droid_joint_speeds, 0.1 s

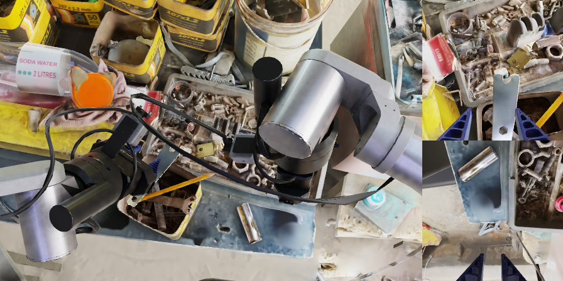R joints -122 -53 81 -91 -120 101 -104, 335 -111 206, -10 -6 -99, 98 -16 -9, 19. L joints 50 120 69 -144 75 46 35, 373 162 165, 58 -31 -75, -48 -88 -1, 44. Camera 130 13 949, 34 4 -94, 12 -99 0

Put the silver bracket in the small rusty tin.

[0.00, 0.00, 0.00, 0.00, 0.00, 0.00, 0.00, 0.81, -0.06, -0.32, 0.02, 0.20, 0.51, 0.08, 0.73, 0.56]
